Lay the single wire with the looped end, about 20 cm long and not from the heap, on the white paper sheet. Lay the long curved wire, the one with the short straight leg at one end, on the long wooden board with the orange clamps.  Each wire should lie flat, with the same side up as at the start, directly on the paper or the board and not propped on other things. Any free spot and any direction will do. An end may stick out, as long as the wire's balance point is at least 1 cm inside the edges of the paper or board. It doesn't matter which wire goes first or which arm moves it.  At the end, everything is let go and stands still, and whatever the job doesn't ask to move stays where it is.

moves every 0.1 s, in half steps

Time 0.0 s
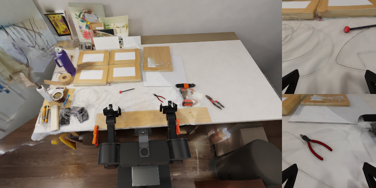C556 R553781421496534594600498505099e572808313 L434785415492538592600503507099e430808305

R494488500502498498500e512496509
R478454497504490494500e543486530 L502502498
R457422488505478488500e585468558
R445384477511468481500e622446584
R438386457509464474500e631424593
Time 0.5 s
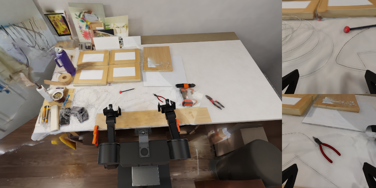C556 R545770418486536592598490519099e586801322 L434785415492538592600503507099e430808305

R441420435499464472500e628412581
R452454425493466474500e613408564
R471472432493474478500e588418547
R484484453495482484500e555444527
R491488478498490494500e523474513
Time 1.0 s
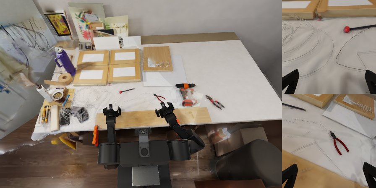C556 R537763404474546585589476540099e608784335 L434785415492538592600503507099e430808305

R496490494
R500492498
R500492498
R500492498
R500494498
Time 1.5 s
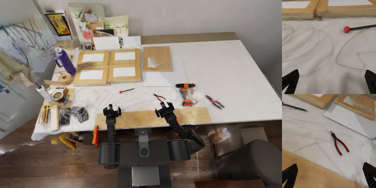C556 R537762404474546585588476540099e608783336 L434785415492538592600503507099e430808305

hold
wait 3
R492504506500498498500e498498508
R471514525498490492500e492492532
R445530551495482486500e485480563
R426548580491476480500e477466593
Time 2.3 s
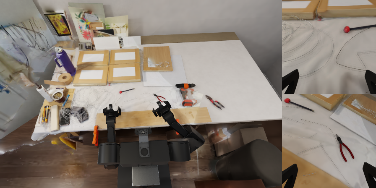C556 R529764409468549581581470550099e607779344 L434785415492538592600503507099e430808305

R413562594487472471500e468450611
R413570602488470465500e462434620
R416570606490470461500e456420624
R438570607490476457500e454406616
R464562608490484457500e455398602
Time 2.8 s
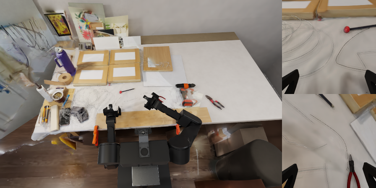C556 R512779431466566567552454572099e601760370 L434785415492538592600503507099e430808305

R491548604494490460500e456400584
R507532594496494466500e463410564
R516522575497498474500e470428545
R509512551499500484500e476458529
R497510520498500492500e483486515
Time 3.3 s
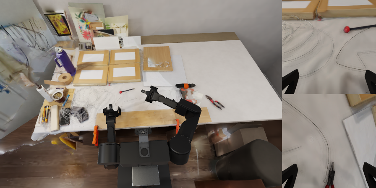C556 R516783448480574565537445575099e596741383 L434785415492538592600503507099e430808305

R486510503
R480508497
R482504499
R482504499
R482504499
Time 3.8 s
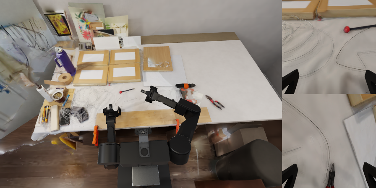C556 R514784448479574564537445575099e595741383 L434785415492538592600503507099e430808305

R486504499
R496504502
hold
hold
hold
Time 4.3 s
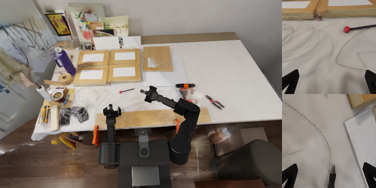C556 R514784449479574564537445575099e594741384 L434785415492538592600503507099e430808305

hold
R500510504500498500460
R503522510500498500460
R509530514498498500460
R511536515498498500460
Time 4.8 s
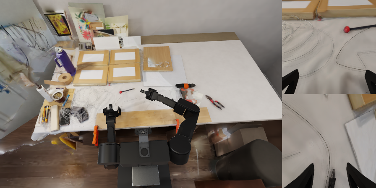C556 R513786451477573564536445576041e594741384 L434785415492538592600503507099e430808305

R513540513498500500473
R511542511496500498489
R510540509
R508536508
R506526502
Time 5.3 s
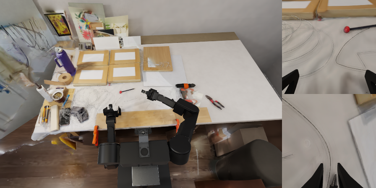C556 R515793454477574563535446576021e593743384 L434785415492538592600503507099e430808305

R506526498
R502524500
R504526500
R502522498
R506516502
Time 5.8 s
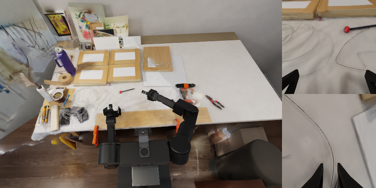C556 R516796455477574563535446577021e592744384 L434785415492538592600503507099e430808305

R506512508
R509510512
R508508508
R506504504
hold
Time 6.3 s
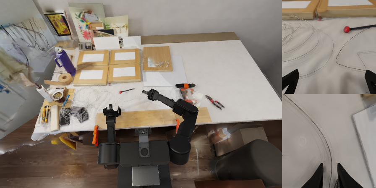C556 R517797456477575562535447577021e592744384 L434785415492538592600503507099e430808305

hold
hold
R500500500502500500479
R500500500502500500479
R500502498500500500491
hold
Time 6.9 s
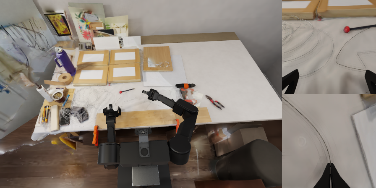C556 R517797457477574563535446577001e592744384 L434785415492538592600503507099e430808305

hold
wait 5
R500478496
R498456494
R509426514
R520404539
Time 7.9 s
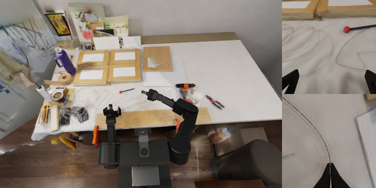C556 R515794455476576560532448579001e592742385 L434785415492538592600503507099e430808305

R546414570508504502499
R568446584506506502499
R574482572500510500499
R575490570500512498499
R566484573502508500499
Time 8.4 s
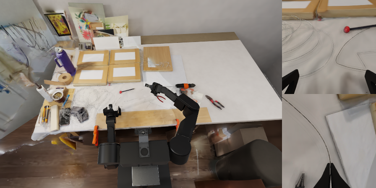C556 R525787468475575561533448579001e591735387 L434785415492538592600503507099e430808305

R560478573504506500499
R558480573504508498499
R546486570
R539486564
R547490566
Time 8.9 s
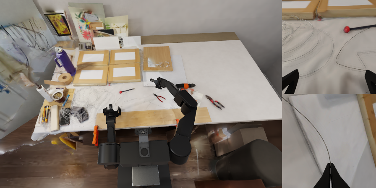C556 R536787482475575562533447578001e586730390 L434785415492538592600503507099e430808305

R551494565
R549496561500506500499
R536490544
R526496531502508498499
R517506519
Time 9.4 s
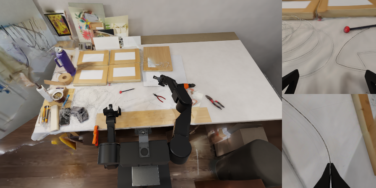C556 R543790491476575562535447577001e577727394 L434785415492538592600503507099e430808305

R509514514
R503514510
R504512508
R506514504
R506518504
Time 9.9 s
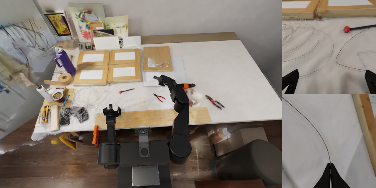C556 R544793494476574563535446577001e572728395 L434785415492538592600503507099e430808305

R504518504
R502518504
R502510502
R504504500
hold
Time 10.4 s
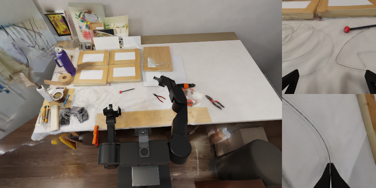C556 R544795494477574563535446577001e569729395 L434785415492538592600503507099e430808305

hold
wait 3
R502500500500500500529
R502500500500500500529
R502500500500500500521
R502500500
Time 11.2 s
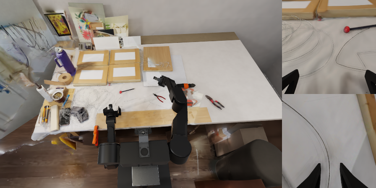C556 R544795494477574563535446577029e570729395 L434785415492538592600503507099e430808305

hold
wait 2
R499480490
R493462480
R478432465504494506500
R478416455504496504500
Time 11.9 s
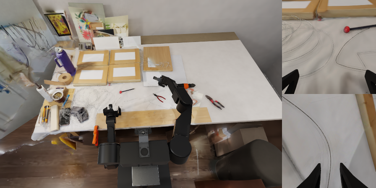C556 R544790489481576562536447577029e580728392 L434785415492538592600503507099e430808305

R473406449504494504500
R469406446504492504500
R473430471506492504500
R484452493508494504500
R496476504
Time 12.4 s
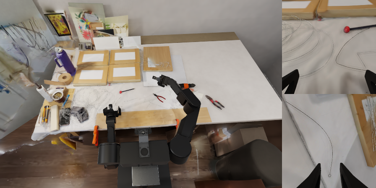C556 R540779481478576562534447578029e591726388 L434785415492538592600503507099e430808305

R502484502
R502484502
R502484502
R502484502
R504486504
R502490502
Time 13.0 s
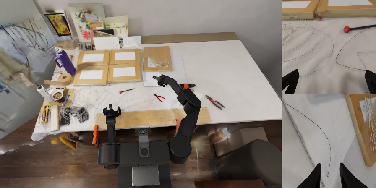C556 R541777481477575562534446577029e592726388 L434785415492538592600503507099e430808305

hold
hold
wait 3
L498498496e492498496
L491492488506502504500e469492482
L481482475512504509500e432480466
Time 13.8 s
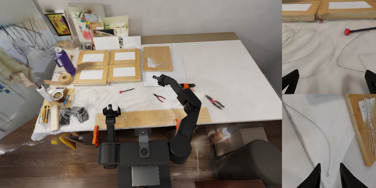C556 R541776481477575562534446577029e592725388 L432783414492535593600503507099e425806303

L474480457513506513500e399466445
L481476445515510515500e379448436
L489472435515514515500e367428433
L500474428511520515500e359408437
L506478424507522512500e363390445
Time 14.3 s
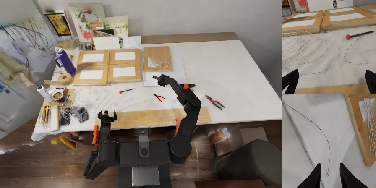C556 R541776481477575562534446577029e592725388 L427776401498521598599512500099e396790290

L514482423503522510500e372376459
L520488423500522508500e385370474
L522494425496522506500e403370487
L519498433492520506500e422378500
L517500443490516505500e441396509
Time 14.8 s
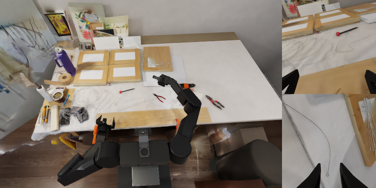C556 R541776481477575562534446577029e592725388 L428773385510521597598517486099e372762285

L514500455492512504500e459422512
L512504469494508500500e478452507
L509504484494504500500e492480504
L506504492
L506500494
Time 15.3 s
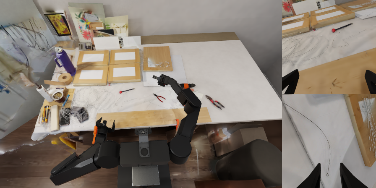C556 R541776481477575562534446577029e592725388 L429773381514524596597518482099e367752287

L504500496
L504500496
hold
hold
hold
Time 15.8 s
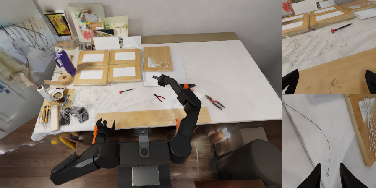C556 R541776481477575562534446577029e592725388 L430773381514524596597517481099e367752287

hold
hold
L505504522492504502460
L510508545486508503460
L508492575488510507460
L502500584484508509463
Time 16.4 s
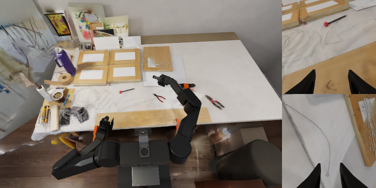C556 R541776481477575562534446577029e592725388 L433776387521538590594516471042e367754295

L502498576488506507479
L502500576486506505493
L510506581482508503500
L502498580488504503500
L504500580486506503500
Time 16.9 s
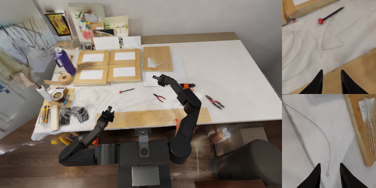C556 R541776481477575562534446577029e592725388 L436778402526555580590515460026e369758311

L508506581480508505500
L504498582486504503500
L506498582486506503500
L508506581480508505500
L506498580484506503500
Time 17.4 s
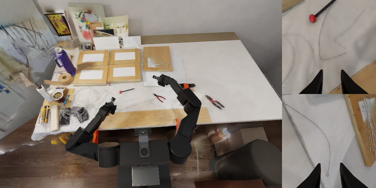C556 R541776481477575562534446577029e592725388 L439780418529569566585512449026e374760329

L506498580484506503500
L506508580480508505500
L510502583484506503500
L510506583484504503500
L508516579480506505500
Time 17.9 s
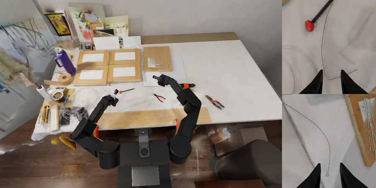C556 R541776481477575562534446577029e592725388 L442784433531581550580507440026e381758346

L508516577482504503500
L505504556490500501500
L500508542492500502500
L504512536494502502500
L508510538494500500500
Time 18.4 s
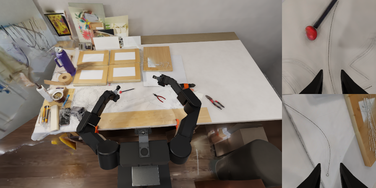C556 R541776481477575562534446577029e592725388 L443789442530586540578502437026e387756356

L510506533496502500500e516480531
L505502528e513476527
L501498526498500502500
L503496524
L509496524498502498500
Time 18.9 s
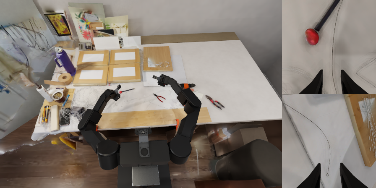C556 R541776481477575562534446577029e592725388 L444793446530588537577501436026e390754360

L511496525
L507494524500500500500
L505490520
L507484516
L505484514
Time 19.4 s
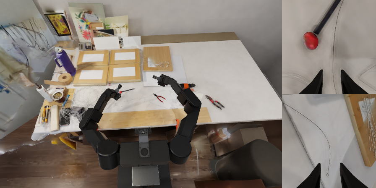C556 R541776481477575562534446577029e592725388 L444794448530589535576500436026e392754362

L505484512
L505484512
L505484512
L505486510
L504494504
hold
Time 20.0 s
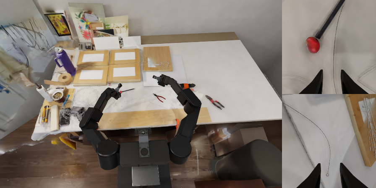C556 R541776481477575562534446577029e592725388 L445793449530588536576500436026e392753363

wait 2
L502502500
L506506500
L510510499
L510514497
L506520496
L502524494
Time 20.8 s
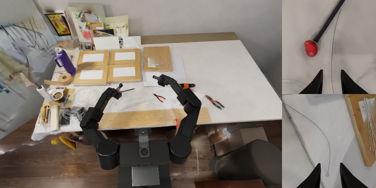C556 R541776481477575562534446577029e592725388 L447793450531588537576501435026e393753364

L500522494
L498526494
L498530494
L498532492
L501534488
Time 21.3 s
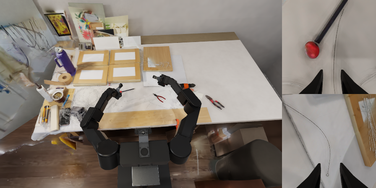C556 R541776481477575562534446577029e592725388 L446794451531587538577501436026e393753364

L501536488
L501534488
L501534490
L501534490
L501534488
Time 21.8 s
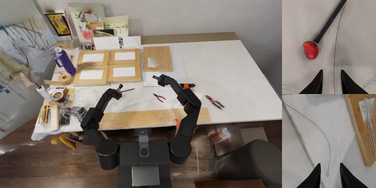C556 R541776481477575562534446577029e592725388 L447797451531587538577501436026e394754364

L499530486
L499524488
L499520490
L499520490
L499520490
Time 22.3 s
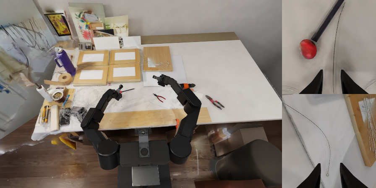C556 R541776481477575562534446577029e592725388 L447799450531588537576501436026e394755364

L498518492
L498510496
L500500500
hold
L500498500
L500496500
L500494498
L500492498
L500492498
L498496500500500500474
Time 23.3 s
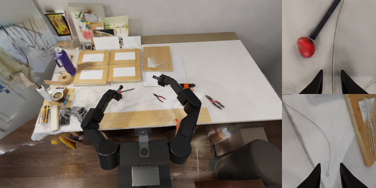C556 R541776481477575562534446577029e592725388 L447799449530588537576501435020e394755363

L498498500500500500474
L500496500502500500487
L498496500
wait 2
L497472490
L497446482
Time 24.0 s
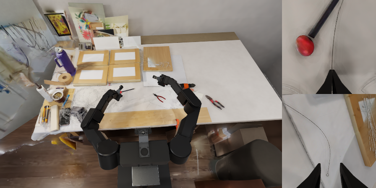C556 R541776481477575562534446577029e592725388 L447798448529589535577501436000e393755362

L492424458502512498500
L483412441504520496500
L473436435506526498500
L475460433506530500500
L484484451502522500500e463470470
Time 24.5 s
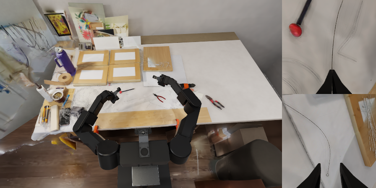C556 R541776481477575562534446577029e592725388 L443786434537588530563500422000e383750354

L485494447502522500500e464470468
L479498435502530502500
L482488453502522500500
L478490455500520500500
L485496437500530498500
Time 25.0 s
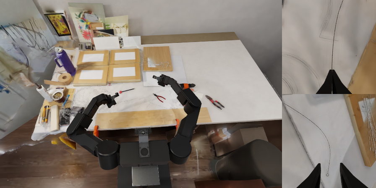C556 R541776481477575562534446577029e592725388 L440785421543588522543501410000e376745347

L484500451500520500500
L475504447498518502500
L483502435500530500500
L487502447500522500500
L480508451498518502500
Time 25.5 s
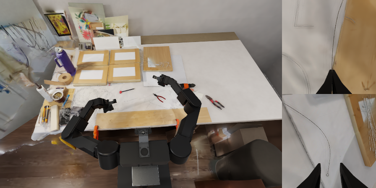C556 R541776481477575562534446577029e592725388 L435787409545588513524502403000e371742340

L487508445498526498500
L485512447498522500500
L486522467498510502500
L497526482
L499528488500504498500
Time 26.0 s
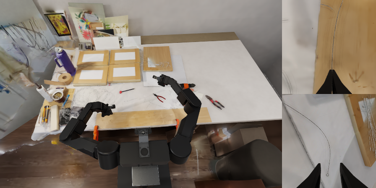C556 R541776481477575562534446577029e592725388 L433792400546588506511500401000e370742337

L498520492
L498512498
L498512500500502500500
L500512498
L500512502
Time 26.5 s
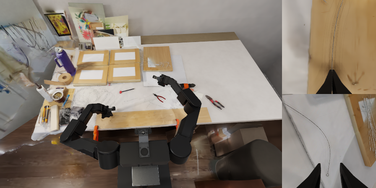C556 R541776481477575562534446577029e592725388 L432796398546589504509501400000e370744336

L500514498500502498500
L500510500
L502502504
L502498504
L500498504
L500498506
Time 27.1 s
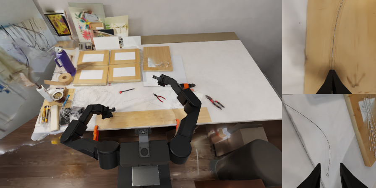C556 R541776481477575562534446577029e592725388 L432798397547588504508500400000e370745335

L500498504
L502498502
hold
hold
L502500500500500500540
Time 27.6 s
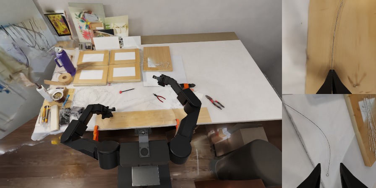C556 R541776481477575562534446577029e592725388 L432798398547588504508501400005e370746335

L502500500500500500540
L502500500500500500535
L500498500500500500515
hold
hold
